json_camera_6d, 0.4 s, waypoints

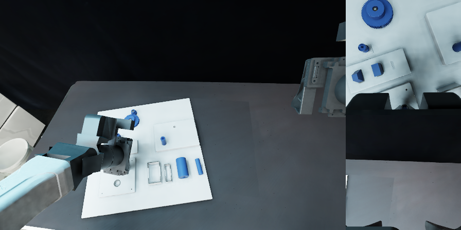R 309 -22 380, 12 -24 96, 99 1 -12, 73. L -149 166 543, 16 17 97, 98 12 -18, 10. Camera 561, -9 -56 -82
{"right": {"position": [0.309, -0.022, 0.380], "rotation": [-0.016, -0.972, -0.235, 0.992, 0.013, -0.125], "gripper": 0.073}, "left": {"position": [-0.149, 0.166, 0.543], "rotation": [0.143, -0.979, 0.142, 0.976, 0.116, -0.185], "gripper": 0.010}}

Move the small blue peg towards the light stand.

{"right": {"position": [0.309, -0.022, 0.380], "rotation": [-0.015, -0.972, -0.233, 0.992, 0.014, -0.124], "gripper": 0.073}, "left": {"position": [-0.149, 0.162, 0.535], "rotation": [0.153, -0.977, 0.145, 0.974, 0.125, -0.190], "gripper": 0.032}}
